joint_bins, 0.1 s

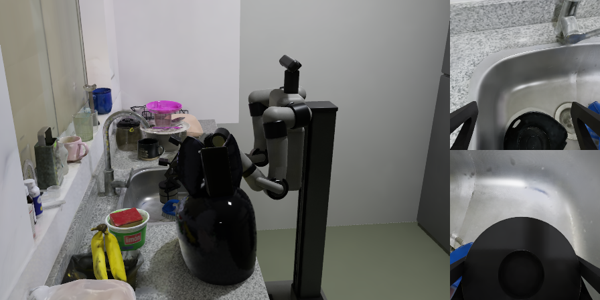R joints 14 -10 -6 -117 -17 69 -2, 558 -140 -49, 62 -2 -79, -3 -100 0, 84. L joints 4 15 6 -149 30 84 10, 532 179 167, 81 -14 -57, -18 -98 0, 89. Torso joints 652. Base. Camera 482 1761 821, -10 -93 -34, -99 10 0

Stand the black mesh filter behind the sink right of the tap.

120 124 128 129 127 134 128 197 128 128 128 128 128 128 128 252 128 128 128 128
